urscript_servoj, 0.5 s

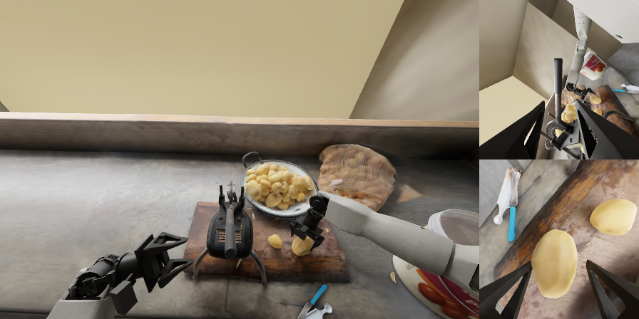R joints -46 -53 72 91 5 7 81, 471 -225 94, -34 22 -92, 74 66 -11, 88. L joints -28 22 19 -129 27 -41 73, 310 188 404, 16 -97 21, -53 -26 -81, 51. Torso joints -65. Base. Camera 155 62 810, 79 -1 -62, 0 -100 1
servoj([-0.8040, -0.9199, 1.2609, 1.5892, 0.0935, 0.1308, 1.4106]) # right
rq_move(6) # right
servoj([-0.4805, 0.3915, 0.3357, -2.2551, 0.4777, -0.7167, 1.2809]) # left
rq_move(111) # left
set_torso([-0.065])
set_base([0.000, 0.000, 0.0000])

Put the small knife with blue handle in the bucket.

servoj([-0.8310, -0.9731, 1.2315, 1.7063, 0.0764, 0.0624, 1.4372]) # right
rq_move(22) # right
rq_move(107) # left
set_base([0.000, 0.000, 0.0008])
